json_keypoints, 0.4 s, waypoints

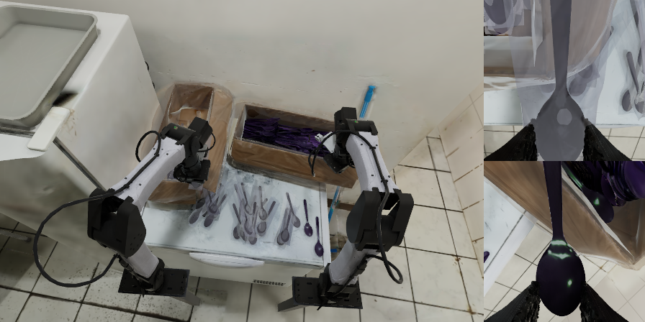R 373 -314 206, 13 -23 -96, 55 -79 26, 30. L 288 160 207, 3 -3 -100, -4 -100 2, 30. Camera -97 2 984, 52 2 -86, 6 -100 1
{"right": {"points": [357.1, -286.4, 322.1, 359.5, -294.0, 199.8, 386.8, -333.7, 213.0]}, "left": {"points": [284.5, 163.4, 327.4, 286.5, 135.2, 208.0, 288.7, 185.6, 206.8]}}

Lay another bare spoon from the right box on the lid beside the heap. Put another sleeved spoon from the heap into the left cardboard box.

{"right": {"points": [224.6, -238.4, 250.3, 229.4, -238.1, 129.9, 231.6, -257.9, 131.6]}, "left": {"points": [369.1, 239.7, 314.9, 370.8, 229.5, 194.9, 372.6, 249.4, 194.9]}}
